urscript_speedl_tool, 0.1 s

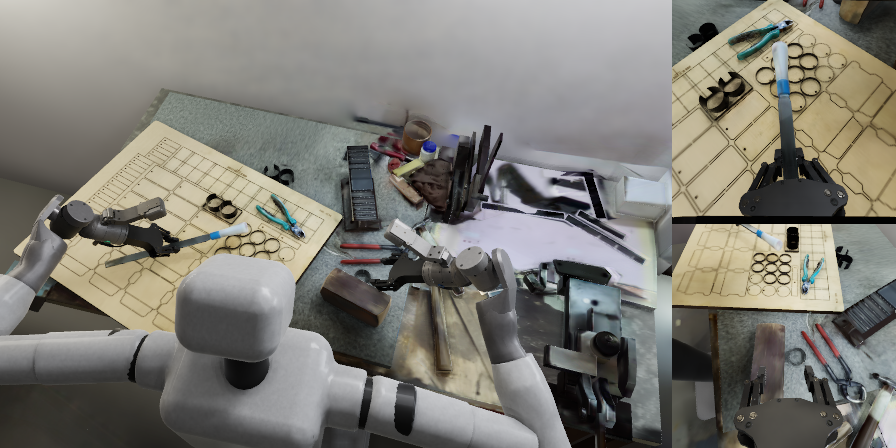R 103 1035 539, -66 67 34, 46 1 89, 53. L -401 1109 652, 64 74 20, 29 0 -96, 20. Camera 1194, 0 84 54, 100 0 0

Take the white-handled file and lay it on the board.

speedl(in_tool([0.000, 0.000, 0.000, 0.00, 0.00, 0.00]), a=5) # right
rq_move(63) # right
speedl(in_tool([-0.073, -0.038, -0.050, 0.18, 0.04, -0.12]), a=5) # left
rq_move(255) # left
